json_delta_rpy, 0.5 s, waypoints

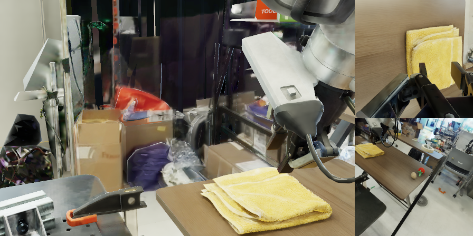R 560 116 143, -5 53 -85, 3 85 53, 39. Camera 212 -397 376, 33 90 -28, 94 -34 0

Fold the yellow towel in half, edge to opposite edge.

{"arm": {"position": {"x": 61.7, "y": 23.7, "z": -69.8}, "rotation": {"roll": 8.0, "pitch": -3.0, "yaw": -0.9}, "grip": 0.45}}
